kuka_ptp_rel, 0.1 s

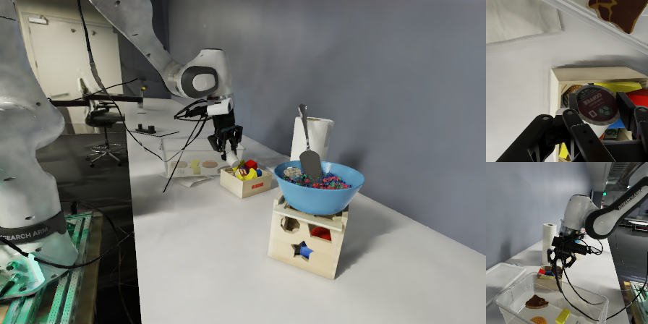R joints -15 -3 29 -137 3 147 86, 531 131 115, 21 6 -98, 93 28 22, 44. Camera 211 -621 367, 43 85 -32, 90 -43 6

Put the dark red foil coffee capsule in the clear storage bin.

PTP_REL {A1 0.53, A2 0.40, A3 1.24, A4 3.53, A5 -0.80, A6 -4.79, A7 4.00}
GRIP(3.6)
